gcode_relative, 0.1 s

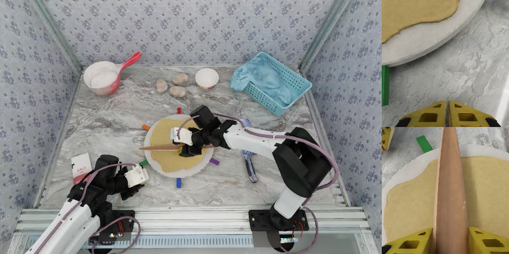R 248 45 83, 3 70 -71, 100 4 8, 27. L 138 187 28, 35 -55 -75, -91 -40 -13, 0. Camera -113 -3 857, 50 0 -86, 0 -100 -1

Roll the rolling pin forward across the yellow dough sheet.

T1 G91 G1 X-3.8 Y0.8 Z-1.1 A0.1 B-0.4 C-0.1 S16.6
